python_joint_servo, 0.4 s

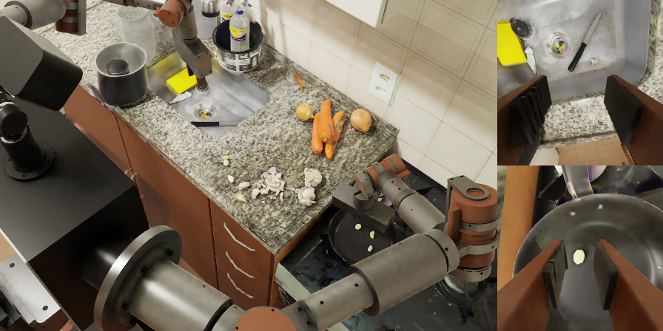R joints -7 62 -21 -75 72 52 60, 558 -283 143, 34 6 -94, 17 -98 0, 23. L joints -146 -53 159 -93 -62 86 -51, 541 342 235, 6 -1 -100, -22 -98 0, 46. Camera -138 -552 1285, 42 42 -80, 71 -71 0
right.servo_j([-0.118, 1.076, -0.363, -1.309, 1.257, 0.914, 1.043])
right.gripper.move(0.023)
left.servo_j([-2.547, -0.919, 2.783, -1.625, -1.078, 1.505, -0.884])
left.gripper.move(0.046)

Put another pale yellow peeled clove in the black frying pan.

right.servo_j([-0.071, 1.068, -0.353, -1.337, 1.289, 0.954, 1.034])
right.gripper.move(0.028)
